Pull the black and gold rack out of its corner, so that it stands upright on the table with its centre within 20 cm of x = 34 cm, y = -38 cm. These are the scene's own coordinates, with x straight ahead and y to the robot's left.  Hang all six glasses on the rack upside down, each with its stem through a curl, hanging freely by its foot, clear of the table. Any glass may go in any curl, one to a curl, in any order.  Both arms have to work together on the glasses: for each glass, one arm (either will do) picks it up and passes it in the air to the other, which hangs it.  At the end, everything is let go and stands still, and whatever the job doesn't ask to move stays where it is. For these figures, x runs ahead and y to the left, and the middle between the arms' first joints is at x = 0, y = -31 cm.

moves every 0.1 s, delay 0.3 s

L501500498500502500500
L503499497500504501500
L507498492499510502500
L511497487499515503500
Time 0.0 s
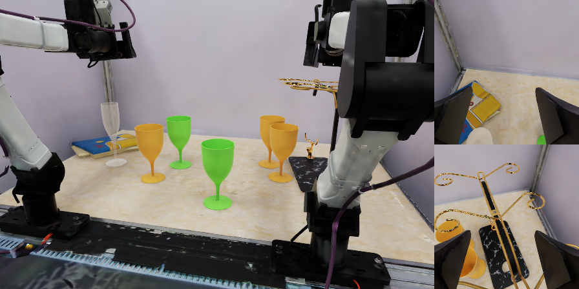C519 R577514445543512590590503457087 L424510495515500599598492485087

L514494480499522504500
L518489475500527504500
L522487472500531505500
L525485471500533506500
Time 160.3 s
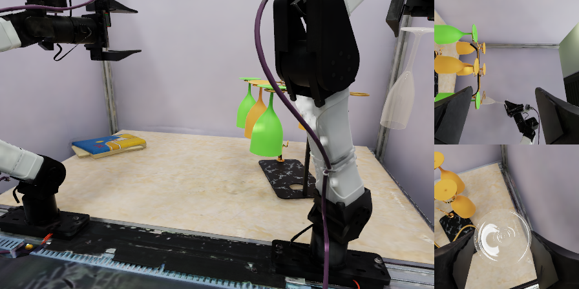C519 R603498409546539580585506448071 L449496448562500579500400500086

R490533497491507501490
R488526497494508501490
R487521499496508502490
R481524502496507503490
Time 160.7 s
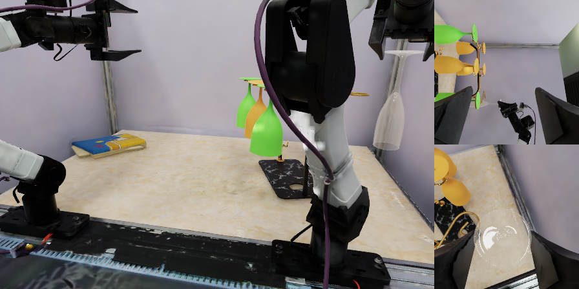C519 R597509409547547575585499447071 L449496448562500579500400500086

R482521501497507504490
R492515499498508503490
R496512498498508503490
R497511499498508503490
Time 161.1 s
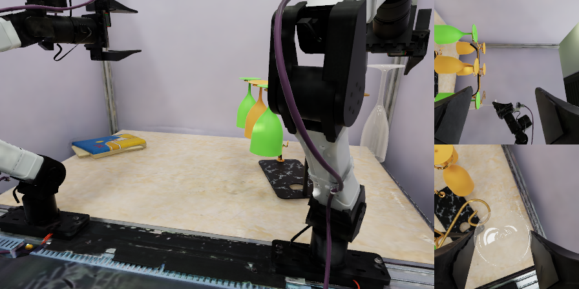C519 R589515410547550573585497447071 L449496448562500579500400500086

R495510501498506502490
R495510500499505502490
R497509499498506502490
R498509499498506502490
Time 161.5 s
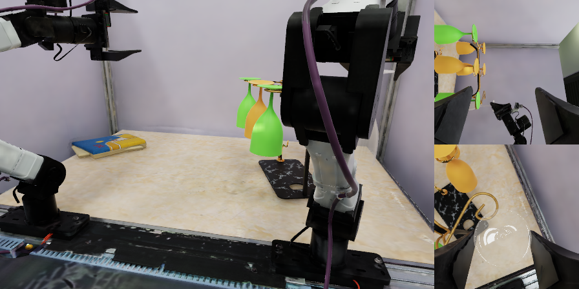C519 R585517410548550572583499445071 L449496448562500579500400500086

R497508501498505502490
R498509500498505502490
R501509499498505502490
R503507499498504502490
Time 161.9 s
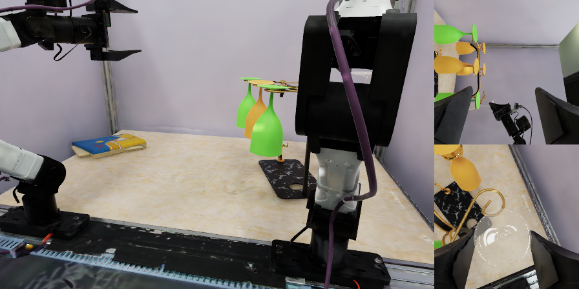C519 R582518410548550572583500444071 L449496448562500579500400500086

R504506499497504501490
R505506500497504501490
R504506500497503501490
R504506500497503501490
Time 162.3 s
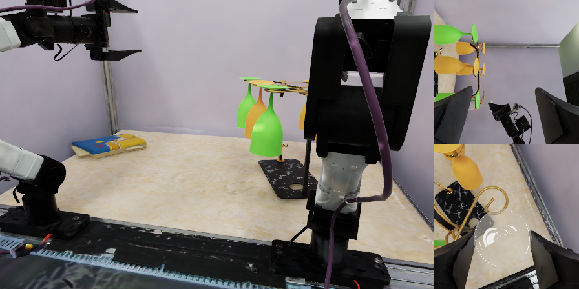C519 R580519410548550572583501444071 L449496448562500579500400500086

R504506500497503501490
R503505500497502501490
R501504499
R500503499
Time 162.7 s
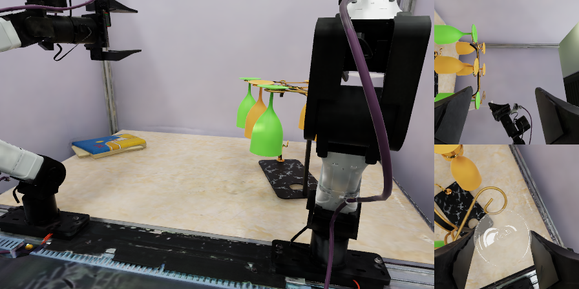C519 R581519410549550571582501443071 L449496448562500579500400500086

R499502499
R499502499
hold
hold
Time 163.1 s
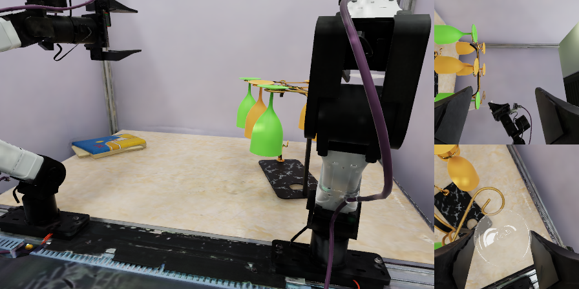C519 R582520410551551570581500441071 L449496448562500579500400500086

hold
hold
hold
R497500505
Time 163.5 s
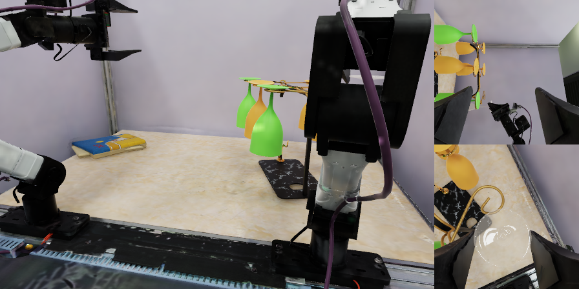C519 R581520409551552569581500441071 L449496448562500579500400500086

R494500510
R489501519
R487501525
R490499527502503500490
R495496526503505499490
R503491523505507498490
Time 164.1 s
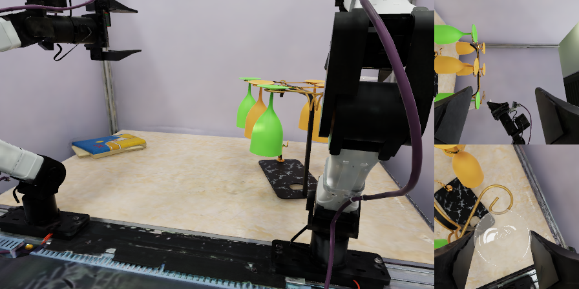C519 R578521413548553570583500444071 L449496448562500579500400500086

R506487522507506498490
R511483520508505498490
R515482520508504498490
R518482519507503498490
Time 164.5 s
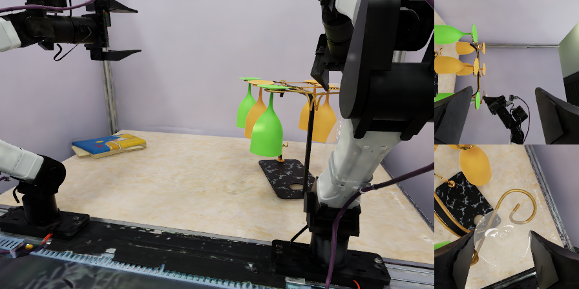C519 R575526421547558567583497444071 L449496448562500579500400500086

R520483517507502499490
R521483515506500499490
R520483514506499498490
R520484513506498498490
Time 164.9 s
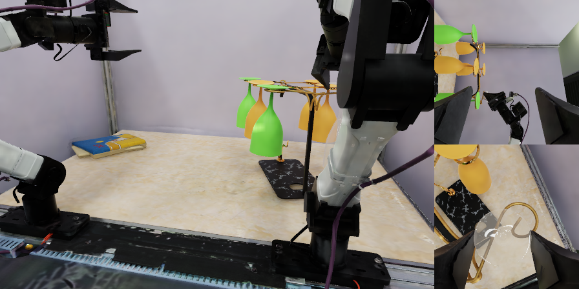C519 R578526425549557566581498441071 L449496448562500579500400500086

R520485510506498497490
R515492508506497498490
R510498507505497497490
R506506505504497497490
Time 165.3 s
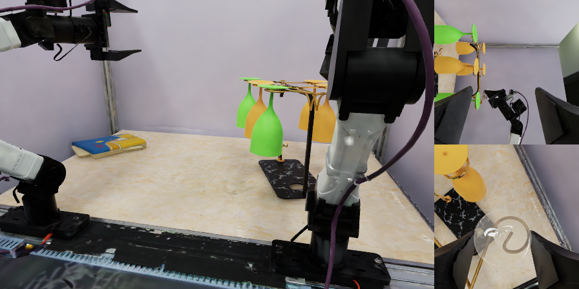C519 R583526428550557565580499439071 L449496448562500579500400500086

R503513504503498498490
R503510502504498498490
R504504502506499497490
R504502501504499497490
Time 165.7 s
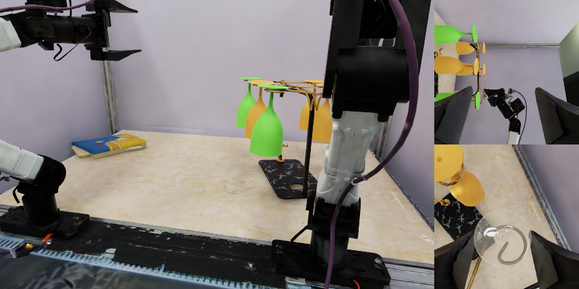C519 R586529429549557566580499440071 L449496448562500579500400500086

R503502500502499498490
R503502500500499499514
R503502500500499499512
R503502499500499499511
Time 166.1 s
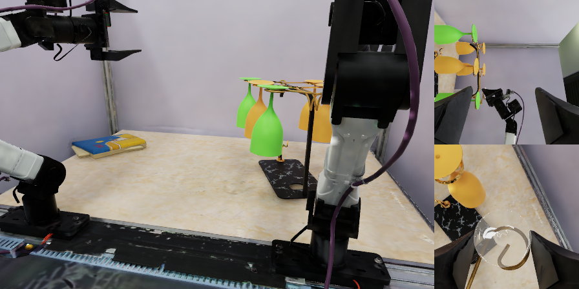C519 R586531430550553568581501441071 L449496448562500579500400500086

R503503499
R502501500
R501498500
R500496501
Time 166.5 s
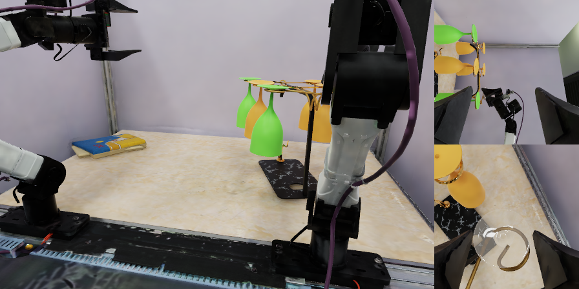C519 R586531430550553568581500441082 L449496448562500579500400500086

R500497500
R499492498
R499487497
R497472495
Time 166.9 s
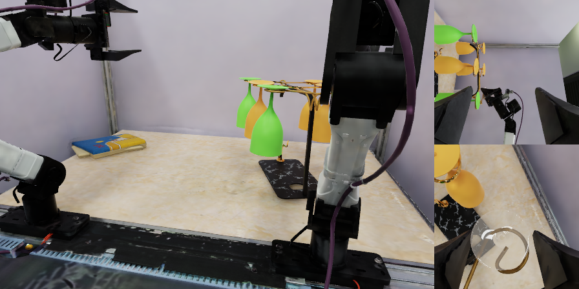C519 R587532430550553569581500442082 L449496448562500579500400500086

R495458492
R487451480
R479459469497501501500
R478482467494501502500
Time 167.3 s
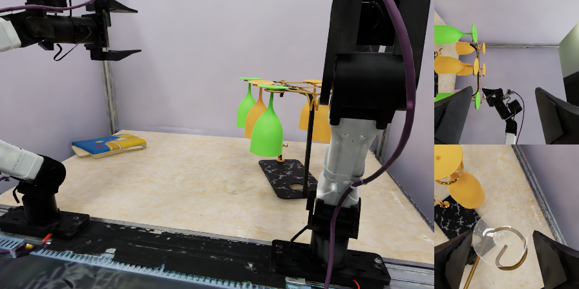C519 R587527429550551570581500442082 L449496448562500579500400500086

R481494470493502502500
R488502475494503502500
R492502481495503502500
R493500485497503502500
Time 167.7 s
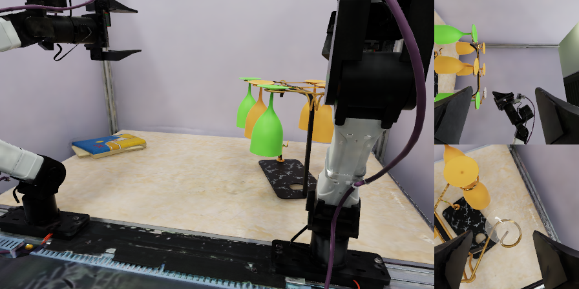C519 R582513424549548572582500443082 L449496448562500579500400500086

R493497486499503502500
R493494487500503501500
R494494488
R496494491
